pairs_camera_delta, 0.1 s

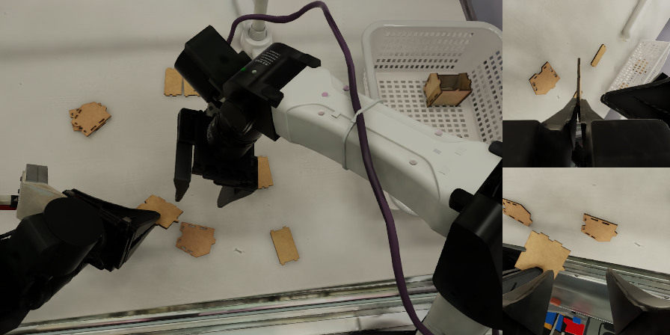R -71 36 634, -41 40 82, 91 17 37, 59. L -144 69 619, 29 -35 89, 38 -81 -44, 3. Camera 719, 9 -37 -93

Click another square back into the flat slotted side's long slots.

R: position x=-27 y=-3 z=-10 rotation rx=+13.1 ry=-13.3 rz=-4.2 grip=-44 | L: position x=-38 y=+28 z=+3 rotation rx=-15.9 ry=-7.4 rz=+6.0 grip=-3
